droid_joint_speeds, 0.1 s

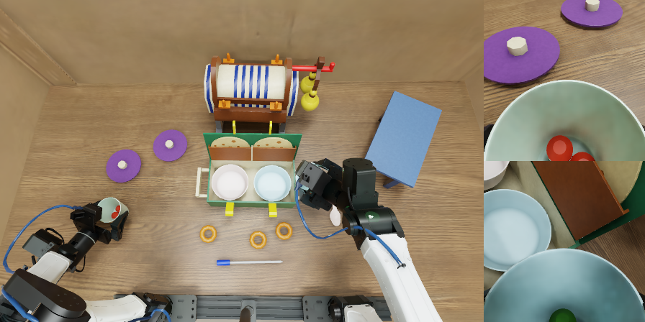R joints 5 75 51 -27 -17 -53, 344 -165 174, 57 35 -74, 78 -51 36, 75. L joints 60 100 40 -10 59 70, 274 424 63, 82 -30 -48, -35 -94 0, 91. Camera 148 -5 869, 33 3 -94, 0 -100 -3

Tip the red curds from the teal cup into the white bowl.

[0.50, 0.48, 0.33, -0.08, 0.45, -0.09, 0.31, 0.00, 0.00, 0.00, 0.00, 0.00, 0.00, 0.01]
